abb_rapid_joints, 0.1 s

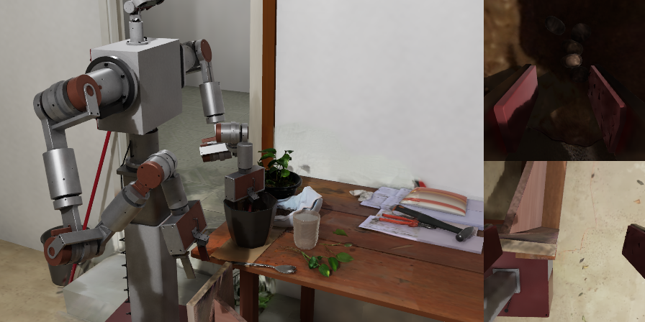R joints 113 -70 -82 -116 25 124 4, 382 -414 162, 26 3 -96, 0 -100 -3, 84. L joints -106 -104 155 -98 -10 117 -46, 346 66 93, 1 0 -100, -42 -91 -1, 33. Camera 944 -1614 940, -32 88 -34, 94 34 0
T_ROB_R: MoveAbsJ [112.8,-70.1,-82.0,-115.9,24.7,124.4,3.6], vmax, fine, tool0;
T_ROB_R: g_MoveTo 84.0;
T_ROB_L: MoveAbsJ [-106.0,-104.2,155.4,-98.4,-9.7,117.5,-45.5], vmax, fine, tool0;
T_ROB_L: g_MoveTo 33.4;

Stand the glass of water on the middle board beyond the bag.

T_ROB_L: g_MoveTo 33.9;
